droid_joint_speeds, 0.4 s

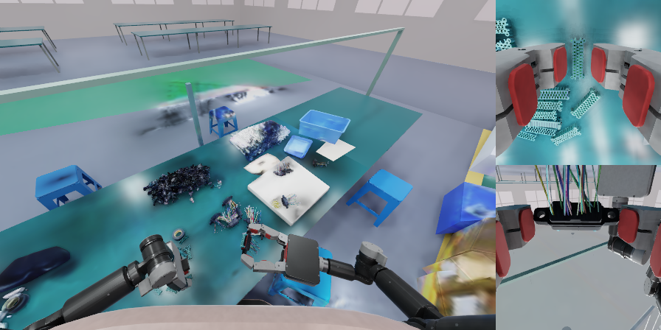R joints -88 93 -93 52 100 -76 -127, 326 -10 295, 24 97 3, -97 24 4, 86. L joints -85 -94 142 -88 6 88 11, 266 262 26, 0 -1 -100, -90 -43 0, 34. Torso joints 243. Base. Camera 80 -2 953, 71 -1 -70, 0 -100 2

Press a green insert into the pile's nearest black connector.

[0.00, 0.00, 0.00, 0.00, 0.00, 0.00, 0.00, 0.22, -0.01, 0.00, -0.02, 0.14, 0.00, -0.13, 0.00, 0.68, 0.000, 0.000, 0.000, 0.000]
